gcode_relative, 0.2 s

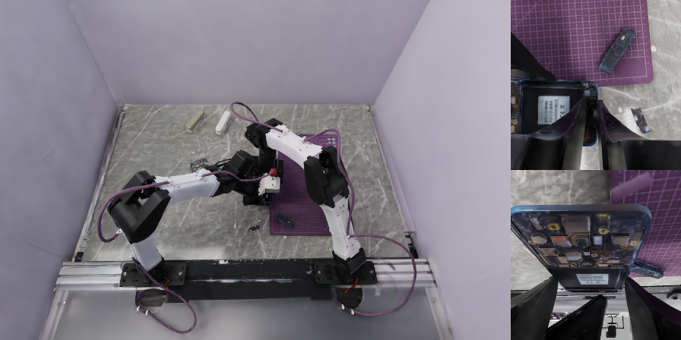R 285 -49 62, -19 2 -98, -13 -99 0, 71. L 226 -51 80, -9 -79 -60, -99 11 1, 14. Camera -181 10 954, 52 -3 -85, -1 -100 3

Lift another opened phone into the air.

T1 G91 G1 X0.0 Y0.0 Z0.0 A0.0 B0.0 C0.0 S30.4
T2 G91 G1 X0.0 Y0.0 Z0.0 A-0.1 B0.0 C-0.1 S24.1
